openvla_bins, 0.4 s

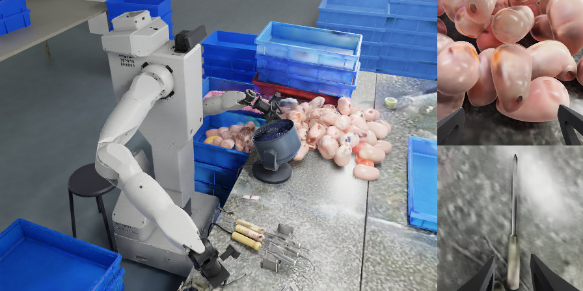R 5 457 1321, 28 67 69, 58 46 -67, 34. L 327 -149 2068, 85 47 25, -10 59 -80, 89. Camera 1166, 0 -83 -56

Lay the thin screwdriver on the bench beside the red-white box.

129 134 133 128 128 128 94 128 128 128 128 128 128 254
